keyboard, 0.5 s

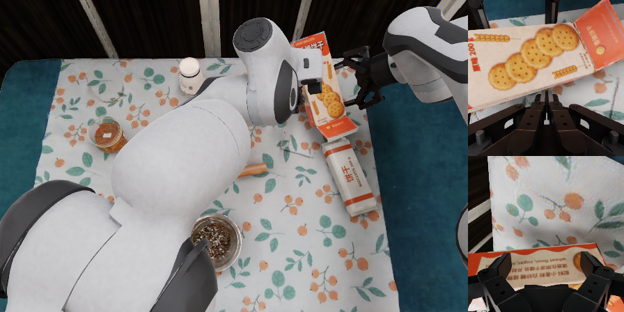R 282 747 480, -56 81 17, 31 39 -87, 85. L 170 741 440, 42 89 16, 0 18 -98, 1. Camera 844, 1 93 36, 100 -1 0

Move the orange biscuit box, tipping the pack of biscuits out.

R> a1 r20 k2 l2 L> a2 r20 w1 x1
